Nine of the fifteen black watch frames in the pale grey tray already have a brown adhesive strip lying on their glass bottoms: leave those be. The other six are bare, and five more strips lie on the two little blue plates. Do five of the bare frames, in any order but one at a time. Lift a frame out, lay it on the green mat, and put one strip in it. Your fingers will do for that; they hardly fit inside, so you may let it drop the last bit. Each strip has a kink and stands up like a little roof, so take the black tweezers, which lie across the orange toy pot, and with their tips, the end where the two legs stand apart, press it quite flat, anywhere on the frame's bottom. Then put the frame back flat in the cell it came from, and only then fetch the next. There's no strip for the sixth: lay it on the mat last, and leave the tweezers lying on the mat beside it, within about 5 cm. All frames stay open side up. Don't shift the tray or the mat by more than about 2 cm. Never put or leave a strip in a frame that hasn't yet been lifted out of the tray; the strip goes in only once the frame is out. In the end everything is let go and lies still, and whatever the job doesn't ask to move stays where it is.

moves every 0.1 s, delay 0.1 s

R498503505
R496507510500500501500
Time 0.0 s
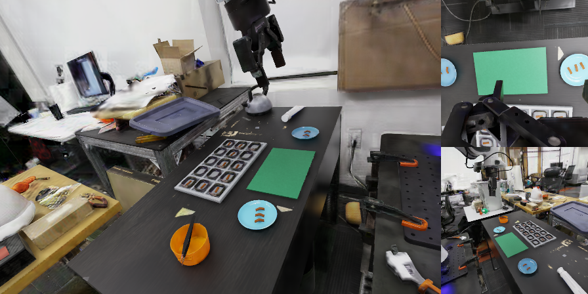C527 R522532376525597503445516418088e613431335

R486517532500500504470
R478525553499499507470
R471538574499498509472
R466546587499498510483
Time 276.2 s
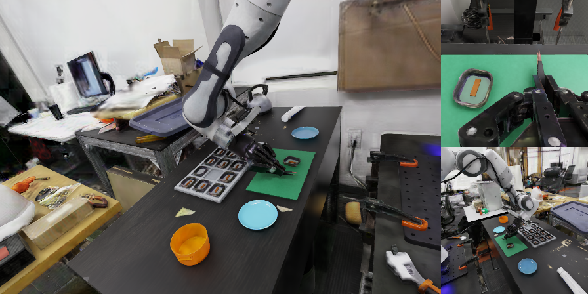C527 R523604391571559461451500413010e553482380

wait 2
R500503499
R499507500
R499509500
R499511500
R499509500
R498508501
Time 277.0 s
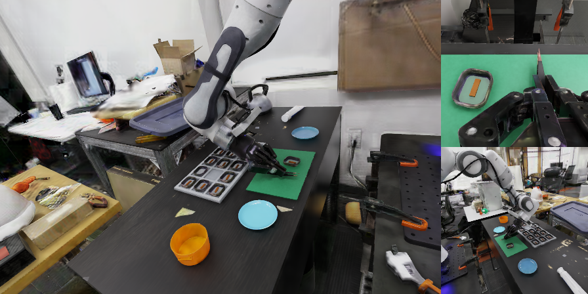C527 R524605391571558461451500413010e553483380

R498506501
R497505501
R497504501500501501514
R497504501500501501511
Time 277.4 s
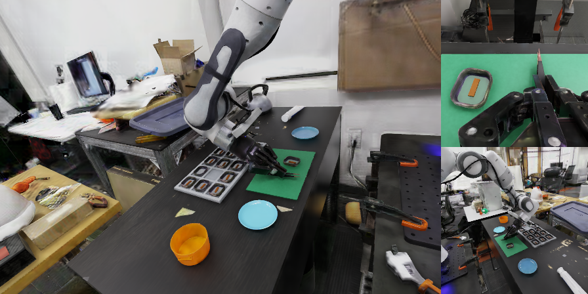C527 R524605391571558460451500413010e553483380

R499503500500501501511
R502502499
R502495498
R502489499
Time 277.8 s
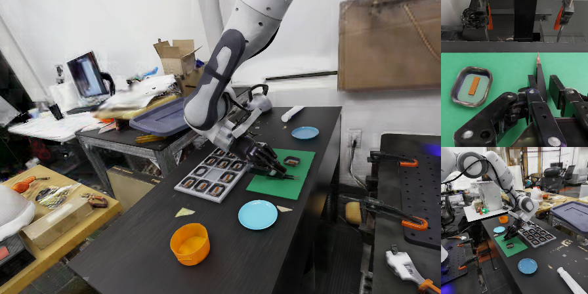C527 R523606391571558460451500413021e553483380

R503478501502496504500
R505467503503491507500
R510467508506478515540
R514471511508467523540
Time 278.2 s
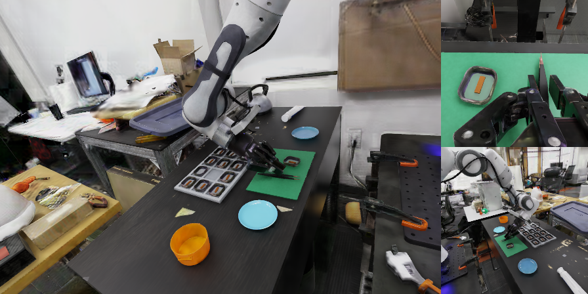C527 R523602394571563467457501410023e555477378

R521478512507457530540
R527482510504452533532
R533485509500449535522
R537486508496449535512
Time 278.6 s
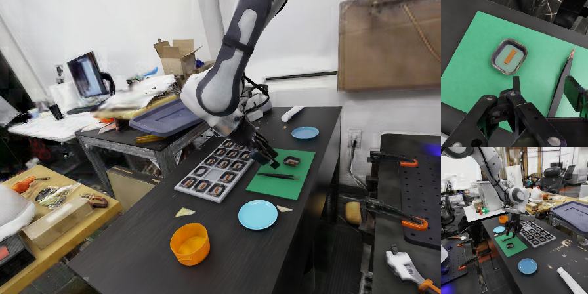C527 R522600402554584501501501400063e565460372

R539487507490449535500
R538487507487449534500
R534488507485452530500
R530489505486458525500
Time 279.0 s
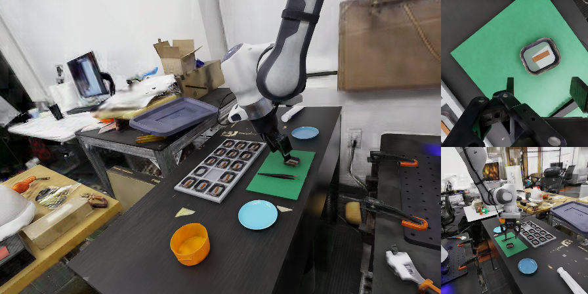C527 R528599408519598508550498413066e581446369

R521490499489469518500
R513496496493479512500
R507501493495486508500
R504507490497491506500
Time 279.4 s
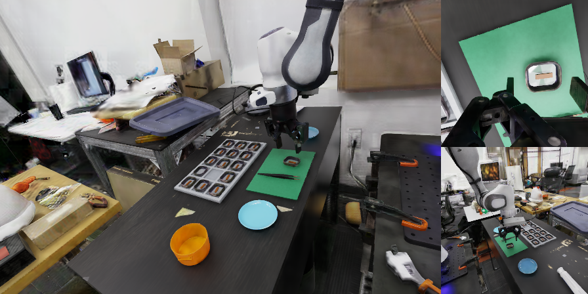C527 R533599411504600501570498429066e590444371

R503513490498495504500
R503515491499497503500
R503514492499498503500
R503510495
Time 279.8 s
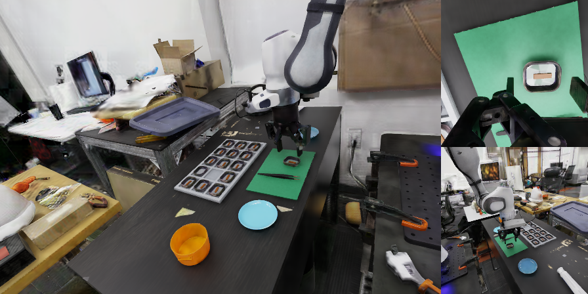C527 R533602409502600500573498431066e590445373

R503505496
R503502497
R503500498
R503500498
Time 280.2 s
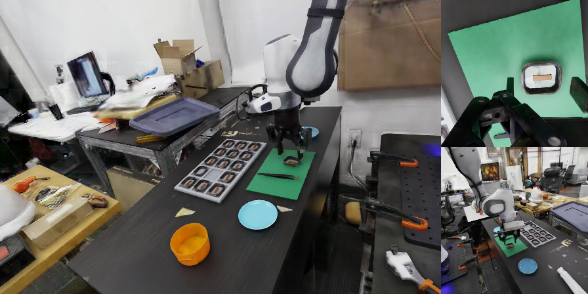C527 R533604409501600499573498431066e589446375

R503500498
R503500497
R503500497
R503499497
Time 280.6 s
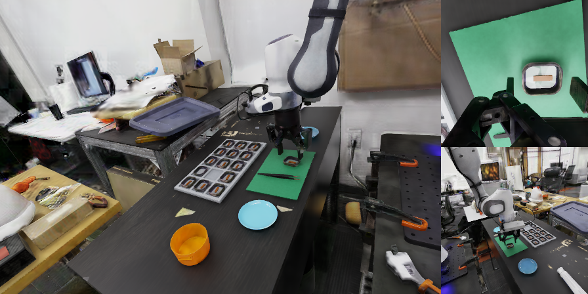C527 R533604409500600499574500432066e589446375

R502498499
R501498500
R501497501
R501497501
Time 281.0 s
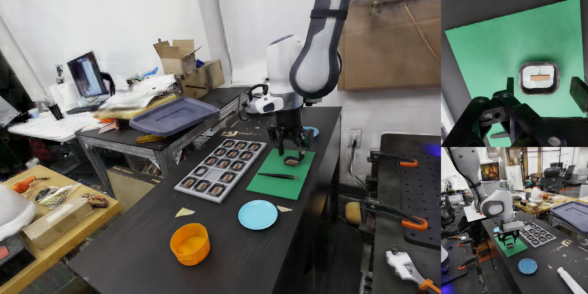C527 R534604408500600499574500433066e589446375

R501497501
R501497501
R501498500
hold
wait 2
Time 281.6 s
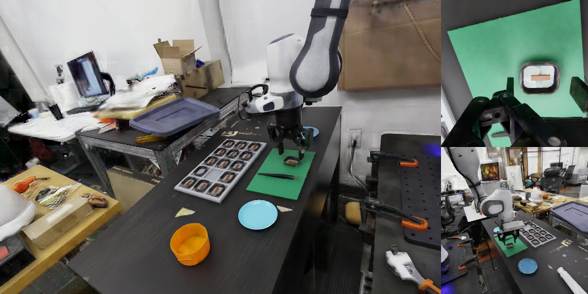C527 R534604408500600500574500433066e589445374

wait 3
R499502501500499499500
R498505502500497499500
R498507502
R498510502
R497511501
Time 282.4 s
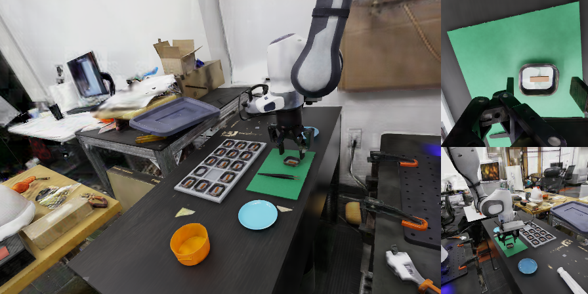C527 R534604409500600500575500434066e589445374

R496513500
R495513500
R494513500
R493511500
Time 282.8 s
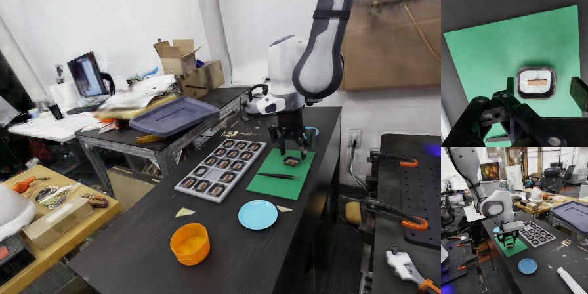C527 R536605408501600500576499435066e589446375

R492510501
R492509501
R492508502
R492508502
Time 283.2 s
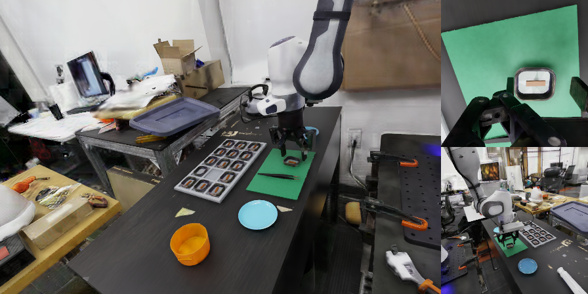C527 R535605408501600500576499435066e588446375

R493508502
R494506502500501501460
R496503501500501501460
R499500499500501500460
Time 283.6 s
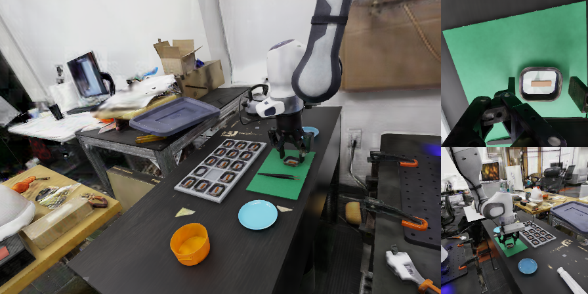C527 R534607408500600500576500435058e587447377

R502498497500501500460
R503490497500501500460
R503483497500501500460
R494470498500506500460
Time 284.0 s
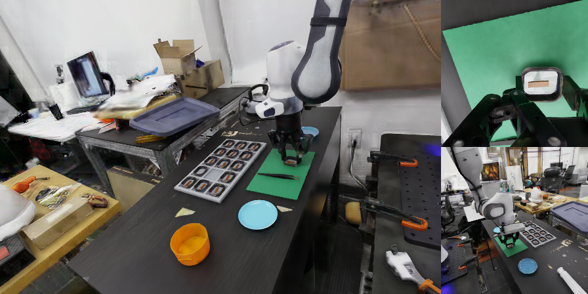C527 R533608408500600500576500435048e587447376

R486458498500512500490
R465456499500525499490
R449460499500537498490
R432471498499546497490
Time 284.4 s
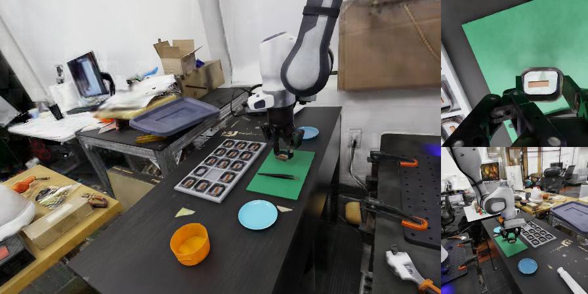C527 R524599410498600501561502421048e587446373

R422483495498551498490
R417493497497554498490
R416501500496555498490
R416505502496556498490
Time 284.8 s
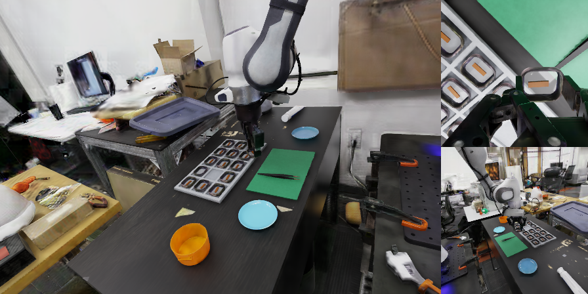C527 R502593409498600503519503402048e579448370

R415506504496556498490
R423508504496550498490
R431509503497544498490
R453515502497530498490
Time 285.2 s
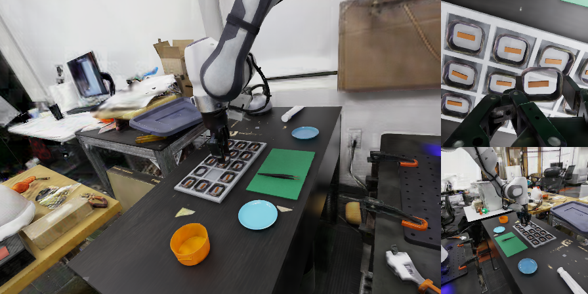C527 R478594409498600502466502406048e566458370

R472520502497519498490
R488524501496510498490
R496525500496506498490
R499520499496504499490
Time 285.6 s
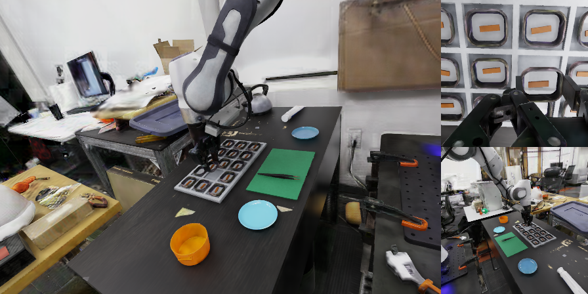C527 R469601410499600503448502414048e558466371

R498514498497502499490
R497507497497502500490
R497503497
R497500497
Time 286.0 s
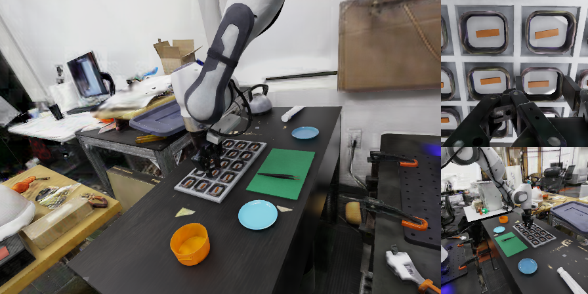C527 R469607410501600501447502415048e556470372

R497498497
R498498497
R498498497
R498498497
R498498497
R498498497
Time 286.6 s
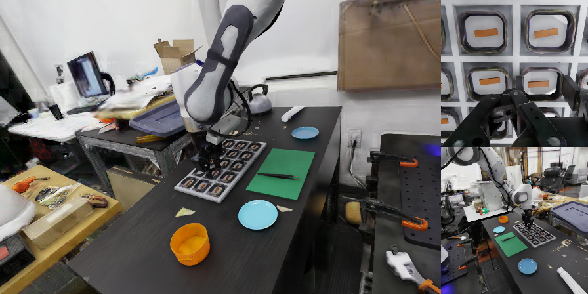C527 R469607410501600501446501416048e555471372

R499498498
R500499498
hold
hold
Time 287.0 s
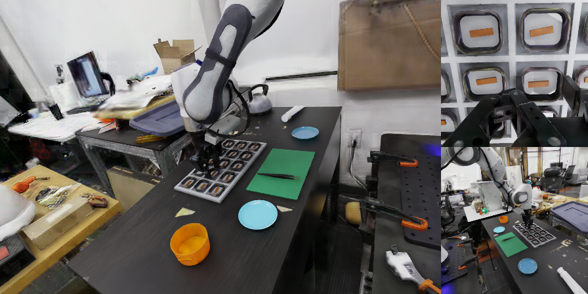C527 R468607410500600500445500416048e555471372

hold
hold
hold
hold
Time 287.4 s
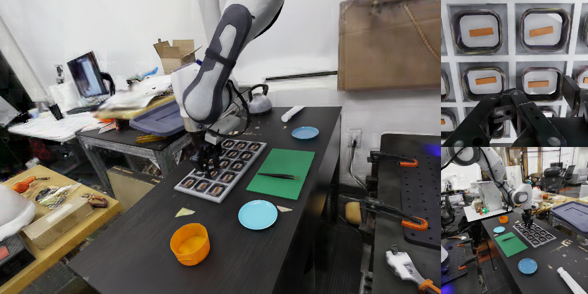C527 R468607409500600500446500416048e555471372

hold
hold
hold
hold
hold
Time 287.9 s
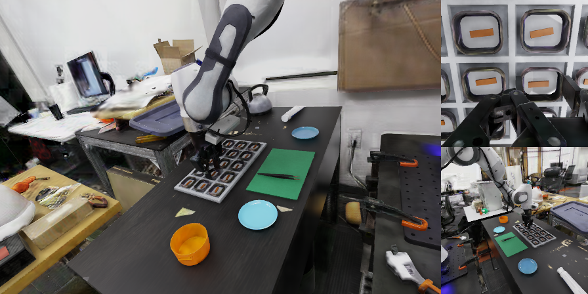C527 R468607409500600499446500416048e555471372

hold
R500499501500500500514
R500499501500500500510
R500499501500500500510
R500498500
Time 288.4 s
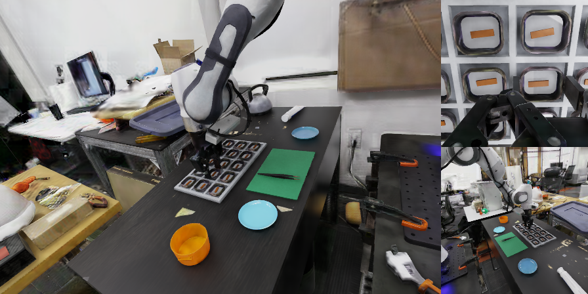C527 R468607409500600499446500416058e555471372

R502498499
R504497498
R504492498
R503486498
R496477503
R489469507
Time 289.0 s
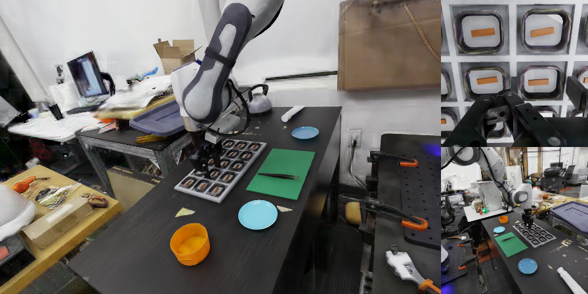C527 R468605410500600499446500416058e555471372

R475472516
R464479522
R466493520
R470508516
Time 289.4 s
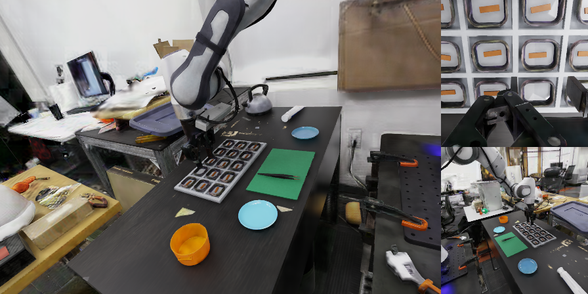C527 R461596415501600500446500416058e555471372

R480521509
R486527504
R491524501
R492518501
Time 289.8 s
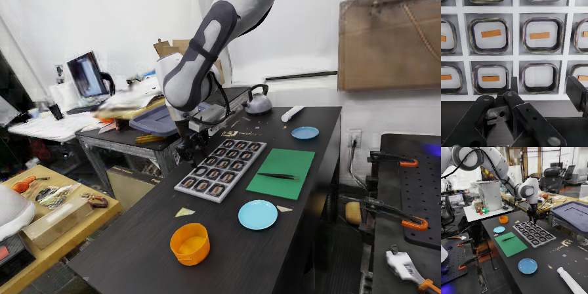C527 R458601417501600499446500416058e552477374

R492510501
R493505501
R493503501
R494503501
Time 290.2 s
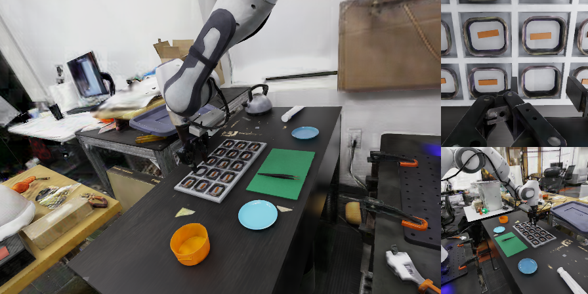C527 R458603417501600499446500416058e551479374

R495504501
R497504501
R498503501
R498501501
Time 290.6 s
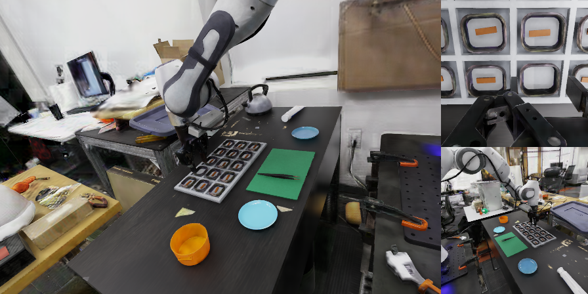C527 R457604417501600499446500416058e551480374

hold
hold
hold
hold
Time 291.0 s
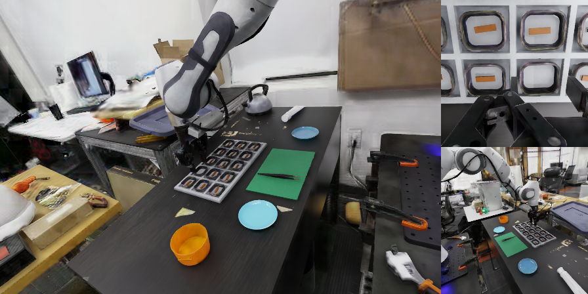C527 R456604417500600499446500416058e551480374

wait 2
R501502500501499500500
R500505500501497500500
R501507500
R501509500
R501509501
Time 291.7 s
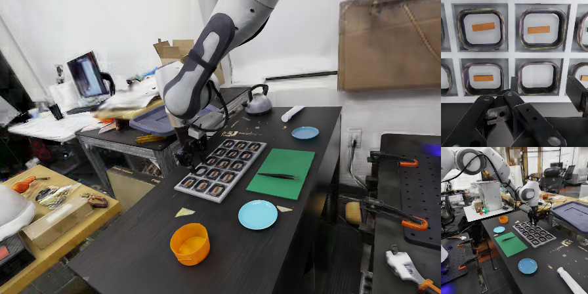C527 R456605417500600499447499415058e551481374

R501508501
R501506501
R501505502
R501503502
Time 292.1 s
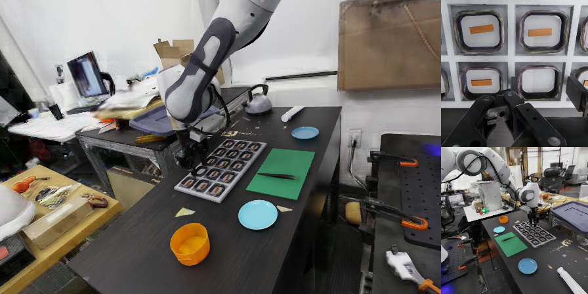C527 R456607417500600499447499415058e550482375

R501502502
R500501502
R500500502
R500500502
hold
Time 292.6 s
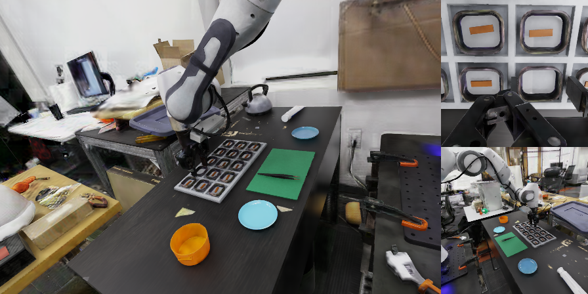C527 R456607417500600500448500415058e550482375

R500500501500499500460
R500500501500500500460
R502499500500500500460
R504499499500500500460
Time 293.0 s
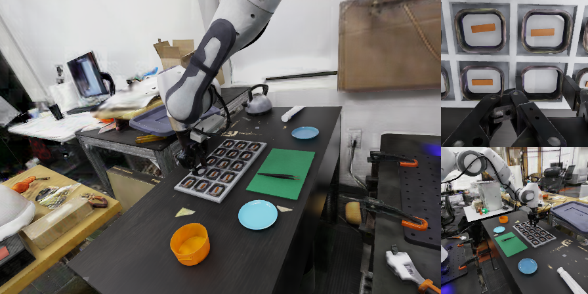C527 R456607417500600500448500414048e550482375

R504492499500500500460
R504485499500500500460
R515475496
R525465494
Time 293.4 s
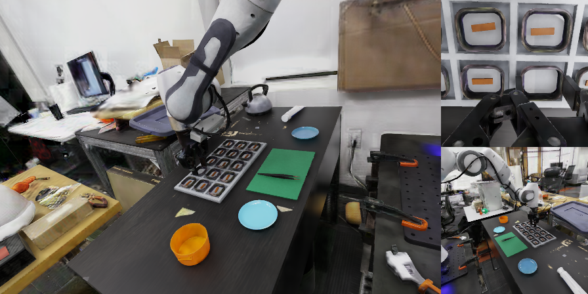C527 R456606418500600500449500414048e551480374

R554467487
R579473481
R601481476
R614486471499499499490
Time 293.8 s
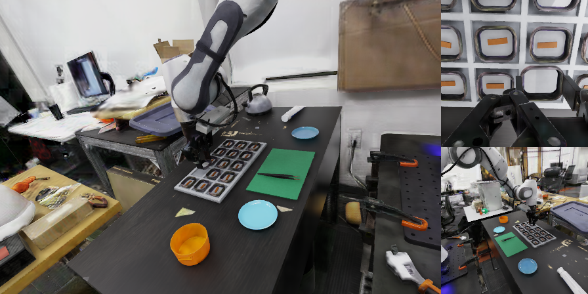C527 R464601417499600501449500414048e556472374

R620487468
R622486465
R620486465499499499490
R618486465
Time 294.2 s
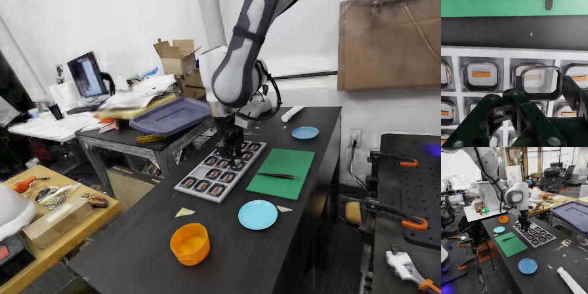C527 R497601411500600500450500413048e569455371

R600492469
R583498473
R556505480
R535511486
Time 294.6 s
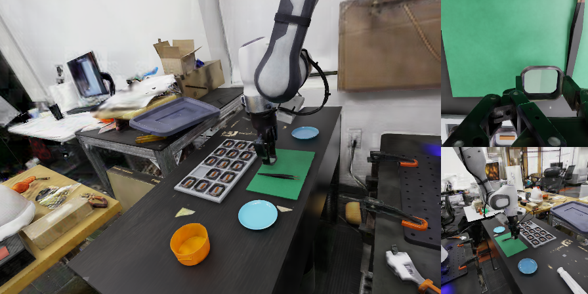C527 R520602405500600499451500413048e578447368

R521511491
R514510495
R511509498
R511507498
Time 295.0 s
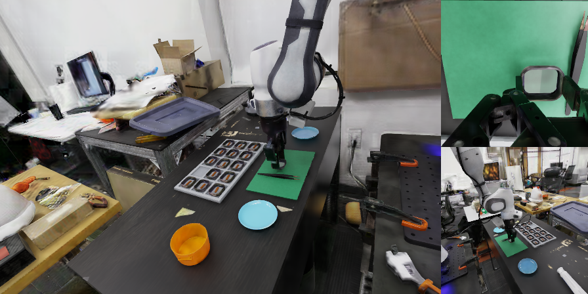C527 R523605404500600499451499413048e579447369

R510505499
R509503499
R509502499
R509501499
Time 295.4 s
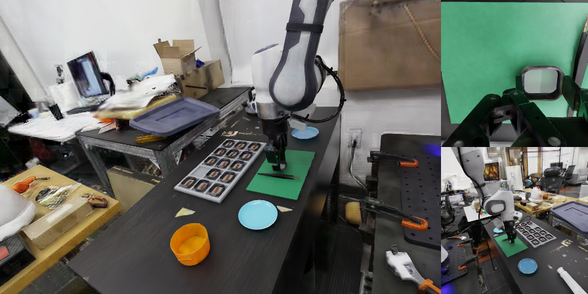C527 R523607403500600499451499413048e578448370

R509500499
R509500499
R508500499
R508500498
R506499497
R504498497
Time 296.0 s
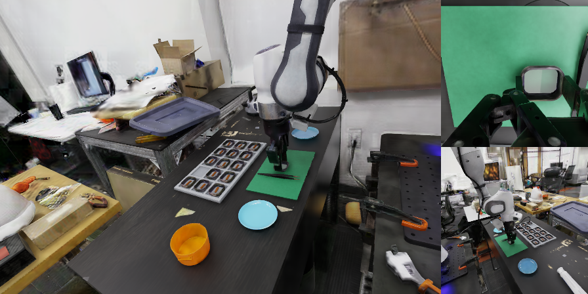C527 R525608404500600500451500413048e578448370

R502497498
R502498498
R502498498
R502497498
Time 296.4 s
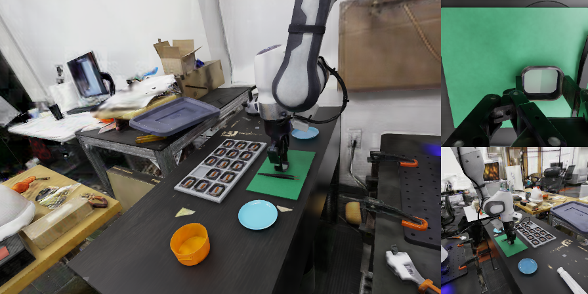C527 R525608404500600500451500413048e578448370

R501498499
R501498500
R499498501
R499498502
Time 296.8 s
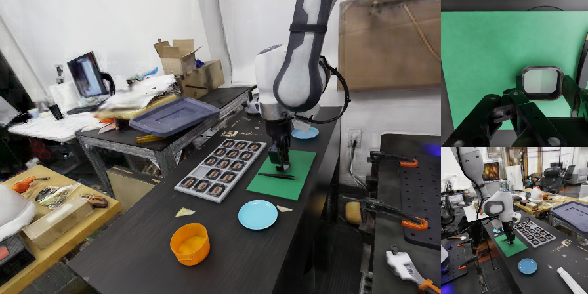C527 R525607403500600500450500413048e578448369

R499498501
hold
hold
hold
